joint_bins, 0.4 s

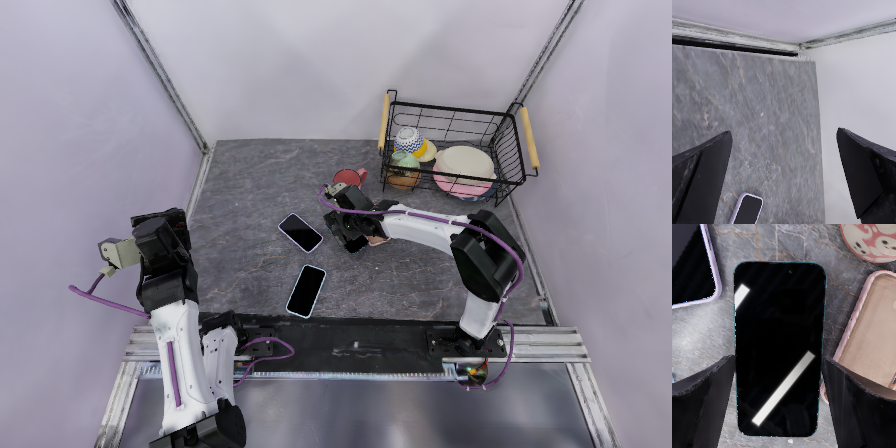R joints 46 106 71 -19 7 8, 313 6 69, 47 34 -81, 59 -81 0, 71. L joints 23 35 40 -30 -20 -71, 229 429 243, 65 64 -41, 59 -8 80, 84. Camera -111 14 854, 50 3 -87, 1 -100 -3

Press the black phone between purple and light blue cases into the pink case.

108 126 106 146 140 138 93 128 128 128 128 128 128 255
